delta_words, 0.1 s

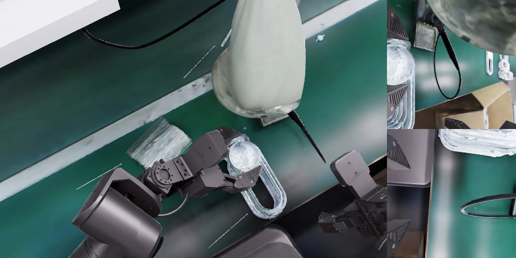R 310 1000 124, -9 98 18, 83 -2 55, 82. L 104 921 221, 66 64 40, 49 5 -87, 71. Camera 1051, 0 96 28, 100 0 0

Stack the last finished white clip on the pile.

R right 0 tipaway 0 L right 4 down 3 away 2 tipaway 0 close 14
